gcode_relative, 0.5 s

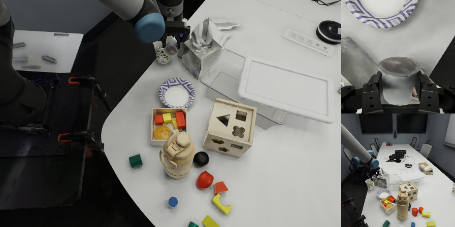R 490 239 159, 0 0 -100, -99 14 0, 38. Camera 446 -373 791, 3 45 -89, 100 -7 0

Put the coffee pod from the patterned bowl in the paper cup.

G91 G1 X-7.5 Y14.8 Z0.8 A0.0 B-0.1 C-0.5 S0.0
